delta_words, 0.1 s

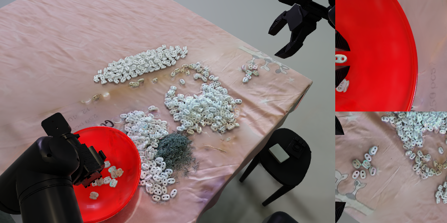R 328 605 616, -41 91 1, 2 -1 100, 94. L -220 696 236, -15 97 19, 79 0 62, 23. Camera 722, -1 85 53, 100 1 0

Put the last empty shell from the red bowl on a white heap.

R right 0 L down 8 away 1 tipaway 0 close 1
